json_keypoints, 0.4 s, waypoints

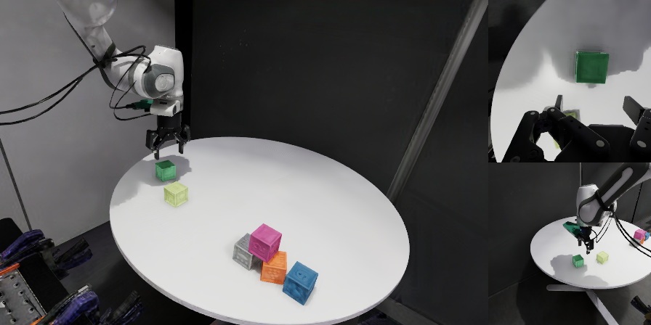R 615 158 104, -1 3 -100, 99 -17 -1, 88. Camera 105 -494 517, 74 50 -45, 60 -79 11
{"arm": {"points": [615.6, 154.9, 223.7, 561.5, 167.3, 104.4, 667.9, 149.4, 103.1]}}

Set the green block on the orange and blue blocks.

{"arm": {"points": [624.7, 192.3, 199.3, 572.0, 202.9, 79.2, 677.9, 181.8, 79.4]}}
